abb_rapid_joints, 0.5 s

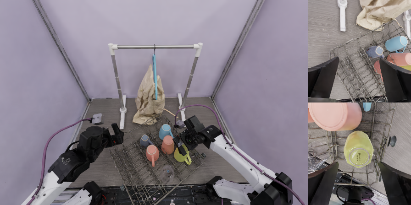R joints 27 68 58 -56 -4 -6, 211 -185 147, 32 25 -91, 58 -81 -3, 89. L joints -36 44 55 -41 -23 -30, 235 203 269, 88 -13 -46, -1 -96 27, 89. Camera -90 10 851, 68 -3 -73, -4 -100 0
T_ROB_R: MoveAbsJ [26.9,68.4,57.7,-55.7,-4.4,-6.5], vmax, fine, tool0;
T_ROB_R: g_MoveTo 89.0;
T_ROB_L: MoveAbsJ [-35.8,43.5,54.5,-40.5,-23.4,-30.1], vmax, fine, tool0;
T_ROB_L: g_MoveTo 89.0;

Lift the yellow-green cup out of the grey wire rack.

T_ROB_R: MoveAbsJ [26.7,70.4,46.0,-41.6,-6.3,-5.8], vmax, fine, tool0;
